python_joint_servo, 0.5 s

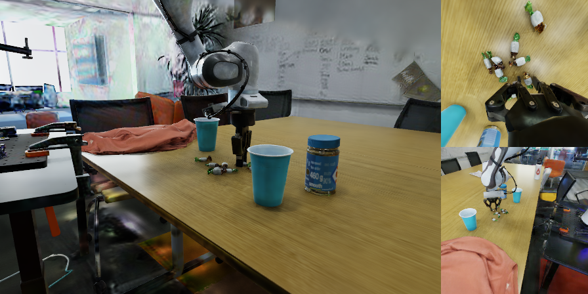R joints 3 60 -8 -90 12 149 38, 656 -56 17, -2 -1 -100, 78 63 -2, 36. Camera 158 -759 267, 50 83 -23, 86 -51 0
arm.servo_j([0.048, 1.045, -0.142, -1.575, 0.206, 2.606, 0.672])
arm.gripper.move(0.036)

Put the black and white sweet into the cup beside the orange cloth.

arm.servo_j([0.035, 1.054, -0.129, -1.569, 0.207, 2.633, 0.650])
arm.gripper.move(0.032)
